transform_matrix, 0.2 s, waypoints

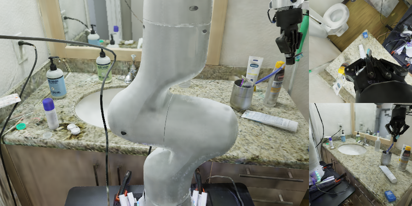R 358 -429 260, -29 -17 -94, -59 80 4, 7. Camera -402 46 577, 85 -3 -53, -3 -100 0
matrix: -0.752 -0.593 -0.289 0.358 -0.569 0.804 -0.171 -0.429 0.334 0.035 -0.942 0.260; gripper: 0.007

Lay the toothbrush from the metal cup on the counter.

matrix: -0.774 -0.622 -0.119 0.326 -0.616 0.783 -0.090 -0.407 0.149 0.004 -0.989 0.237; gripper: 0.000
